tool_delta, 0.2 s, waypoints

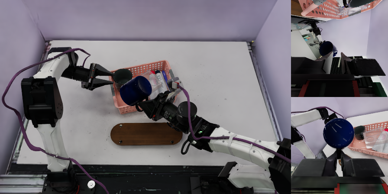R -15 722 411, -74 7 67, 59 56 58, 12. L -146 745 536, 93 36 -6, 15 -23 96, 28. Camera 952, -1 86 52, 100 1 0

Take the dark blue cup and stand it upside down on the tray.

R487516463473485483488 L514490517511508527501
